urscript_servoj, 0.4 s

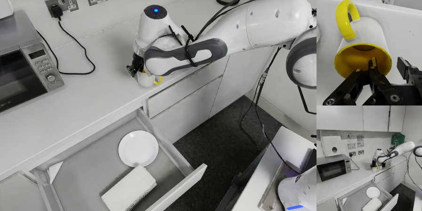R joints -9 35 15 -88 -14 141 15, 783 47 77, 33 0 -94, 4 100 2, 41. Camera 277 491 710, 39 -46 -80, -76 -65 0
servoj([-0.1550, 0.6037, 0.2667, -1.5427, -0.2478, 2.4614, 0.2621])
rq_move(136)

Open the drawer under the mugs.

servoj([-0.1633, 0.5961, 0.2759, -1.5525, -0.2475, 2.4631, 0.2641])
rq_move(137)
